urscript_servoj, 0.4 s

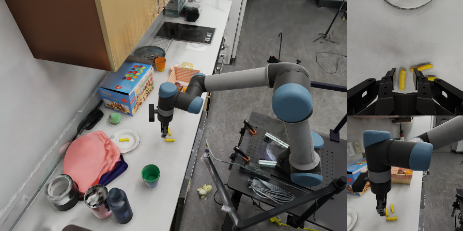R joints -165 -63 86 -119 -87 -25, 611 320 267, 7 7 -100, 65 -76 0, 30. Camera 141 890 1188, 39 -55 -73, -81 -58 0
servoj([-2.8711, -1.0962, 1.5080, -2.0713, -1.5248, -0.4357])
rq_move(165)

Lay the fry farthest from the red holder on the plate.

servoj([-2.8793, -1.1726, 1.6402, -2.1286, -1.5316, -0.4377])
rq_move(164)
